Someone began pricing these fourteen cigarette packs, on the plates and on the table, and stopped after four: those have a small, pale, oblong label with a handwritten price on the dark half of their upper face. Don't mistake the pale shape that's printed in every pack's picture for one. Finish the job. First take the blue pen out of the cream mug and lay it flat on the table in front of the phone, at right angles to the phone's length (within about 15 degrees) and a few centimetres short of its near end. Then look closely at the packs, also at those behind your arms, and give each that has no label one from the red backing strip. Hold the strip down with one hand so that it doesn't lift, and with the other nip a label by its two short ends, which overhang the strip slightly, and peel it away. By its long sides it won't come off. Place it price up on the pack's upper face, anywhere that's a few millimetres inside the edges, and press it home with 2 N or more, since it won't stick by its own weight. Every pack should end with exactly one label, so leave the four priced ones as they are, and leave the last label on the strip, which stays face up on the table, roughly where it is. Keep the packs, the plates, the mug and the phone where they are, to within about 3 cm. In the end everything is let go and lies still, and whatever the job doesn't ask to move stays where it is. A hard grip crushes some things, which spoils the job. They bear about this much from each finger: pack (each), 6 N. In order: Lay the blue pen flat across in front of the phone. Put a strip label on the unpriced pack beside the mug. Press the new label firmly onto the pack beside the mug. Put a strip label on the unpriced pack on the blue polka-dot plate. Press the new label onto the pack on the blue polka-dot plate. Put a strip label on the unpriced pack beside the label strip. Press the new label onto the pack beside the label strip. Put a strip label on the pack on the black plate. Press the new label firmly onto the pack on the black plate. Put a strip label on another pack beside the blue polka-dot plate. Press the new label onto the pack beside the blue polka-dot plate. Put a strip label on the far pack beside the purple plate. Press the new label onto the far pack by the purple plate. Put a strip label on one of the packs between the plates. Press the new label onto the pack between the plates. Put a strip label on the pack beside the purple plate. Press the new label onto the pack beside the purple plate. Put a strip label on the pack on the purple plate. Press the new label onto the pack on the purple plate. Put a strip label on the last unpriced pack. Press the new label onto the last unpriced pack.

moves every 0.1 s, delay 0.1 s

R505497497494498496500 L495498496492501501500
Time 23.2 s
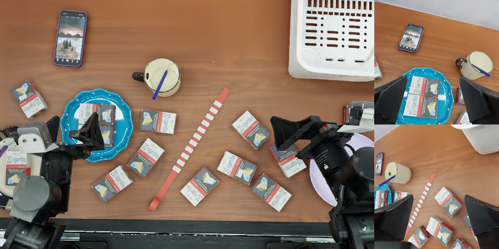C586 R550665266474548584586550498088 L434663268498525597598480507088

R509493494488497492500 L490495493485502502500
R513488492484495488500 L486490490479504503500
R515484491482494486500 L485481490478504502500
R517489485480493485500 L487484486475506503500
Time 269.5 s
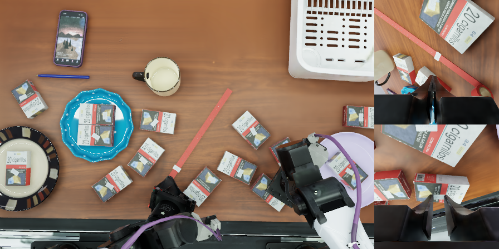C586 R550701224502600505585501447019 L484695230534581547481555419000

R494504498498500503490 L498499494496501501500
R494504498498500503490 L499502494496501501500
R494503498498500503490 L499504494496501501500
R494502498498500504490 L499505494496501501500
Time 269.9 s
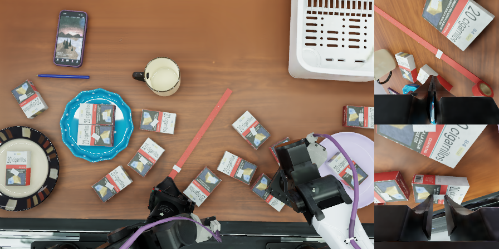C586 R550702223503600504585500447019 L484694230535581547481555419000

R494501499499500504490 L499505494496501501500
R494500499499500504490 L499505494496501501500
R494500499499500504490 L499504495497501501500
R494500499499500503490 L500503497
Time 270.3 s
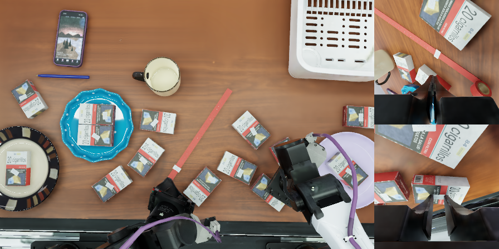C586 R549702223502600503585500447019 L484694229534582545480553418000

R496500499 L500502498
R498500500
hold
hold
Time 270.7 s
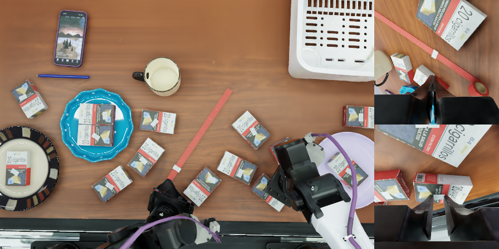C586 R548702223500600502585501447019 L484695228534583544480552417000

hold
R500500500500500500514
R500500500500500500511
R500496502503500501509
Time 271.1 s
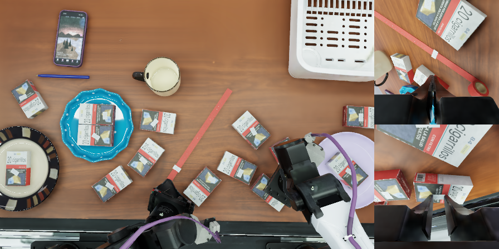C586 R548702223500600502585501447025 L484695228534583544480552417000

R499492504506500502500
R499492504505500502500
R499492504505500501500
R499494503503500501500
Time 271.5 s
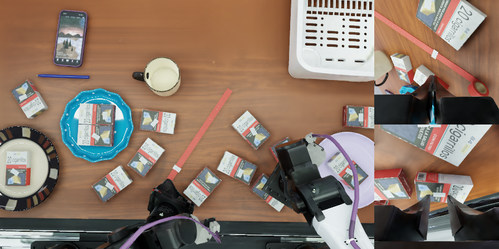C586 R548702223499600504585503447030 L484695228534583544480552417000

R499495503
R499495503
R499495503
R499495503
R499496503
R500497502
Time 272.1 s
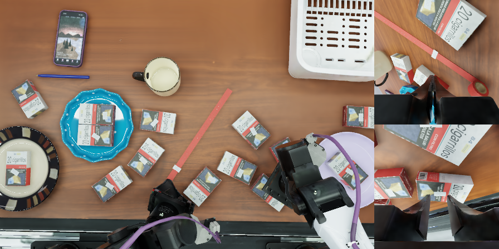C586 R548701224499600506585504447030 L484695228535583544480552417000

R500498501
hold
hold
R499500502502500500470
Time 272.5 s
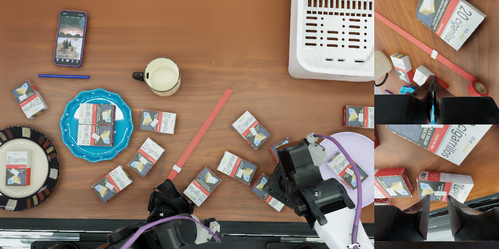C586 R548701224499600507585505447030 L484695228534583544480552417000

R498501502503500501470
R499503500501500500481
R500507498499500500500
R501510495496500499500
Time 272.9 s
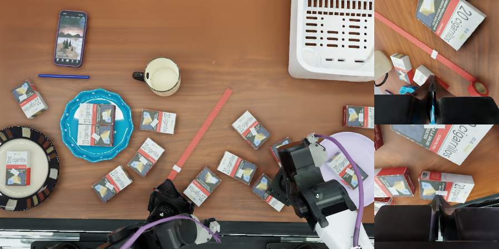C586 R548700224498600508585506447000 L484695228534583544480552417000

R502513493494500498500
R503515492493500497500
R502514492494500498500
R502511494496500499500
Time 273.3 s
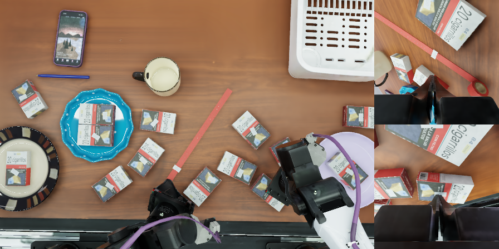C586 R548702224499600505585503447000 L484695228534583544480552417000

R501509495497500499500
R501508495497500499500
R502509494497500499500
R501508494497500499500
R501508495497500499500
R501505496
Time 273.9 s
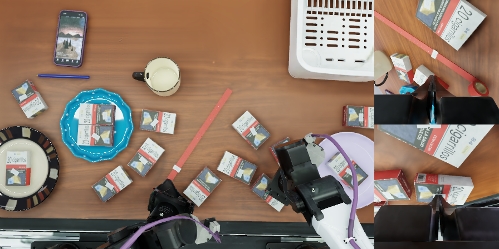C586 R548703223500600503585502447000 L484695228534583544480552417000

R500503498
R500502498
R500502498
R500502498
R500502498
R501501498
R501501498
R501501498
R500501498
R500501498
R501501498
R499491503505500502500 L497493501499498500540
R498481509511500504500 L494485502499496499540
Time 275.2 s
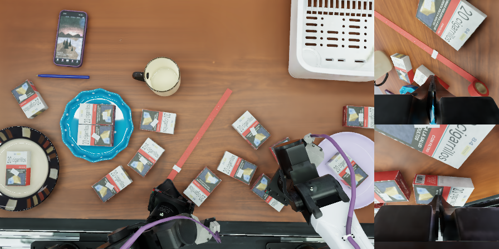C586 R548704223500600503585502447000 L484695228534583544480553417006

R497469509513500504500 L484476506497489497540
R496458510513500504500 L474468509495482495540
R499456512510499502500 L465468511494477493540
R501457514507498501500 L459472512493474493534
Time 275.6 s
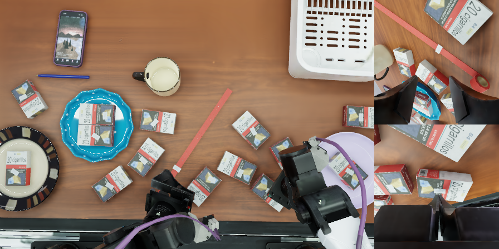C586 R548697223497599511584509447000 L481688231533582546491552415076

R507459522507493499500 L457483510491473494512
R513460526507489497500 L456490508490473494506
R518459530508486496500 L458493507490473493500
R519459531508483495500 L460493506490473492500
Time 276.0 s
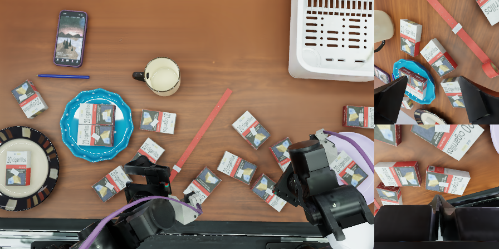C586 R550688230496599515588511453000 L469683236524583550517547413087

R520458529507482494500 L462489505490474491500
R520457528507482494500 L464486505490474491500
R521456528507482494500 L465482505490474490500
R522457527507483493500 L465479504490475490500
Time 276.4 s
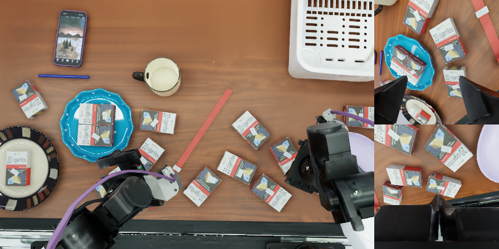C586 R555679238497598519594509467000 L457680240517585550543540419087

R521456526507483493500 L464479502490475490500
R521456526507483493500 L464480501490475490500
R521456526508483493500 L465481500490475490500
R522456526508483493500 L465481500490475490500
